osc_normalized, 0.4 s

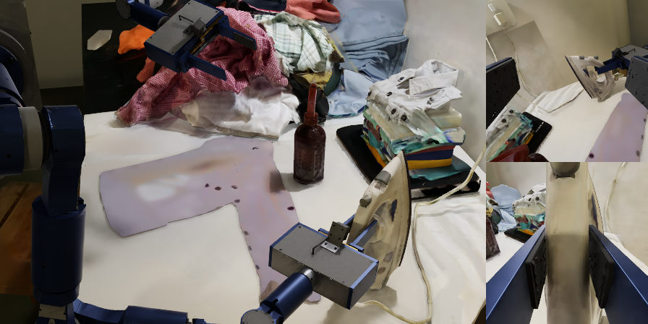R 554 -344 144, 91 43 1, 43 -90 -6, 26. L 479 -1 345, 41 -90 -13, -86 -34 -38, 86. Camera -62 -1105 842, 39 77 -51, 89 -45 0

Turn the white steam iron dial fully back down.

[-0.087, -0.037, -0.042, 0.000, 0.000, 0.000, 0.65, 0.000, 0.000, 0.000, 0.000, 0.000, 0.000, -1.00]
